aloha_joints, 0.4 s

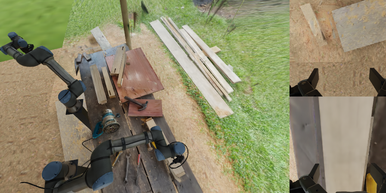R joints -83 -151 -38 -83 98 80, 858 -288 67, -4 14 -99, -96 -28 0, 87. L joints 45 -141 -45 -85 90 134, -488 975 149, 0 0 -100, 0 -100 0, 88. Camera 621 -463 1279, 9 52 -85, 99 -17 0
[0.789, -2.452, -0.784, -1.479, 1.569, 2.346, 1.00, -1.443, -2.630, -0.656, -1.447, 1.712, 1.401, 1.00]

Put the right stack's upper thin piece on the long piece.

[0.789, -2.452, -0.784, -1.479, 1.569, 2.346, 1.00, -1.444, -2.645, -0.686, -1.402, 1.712, 1.400, 1.00]
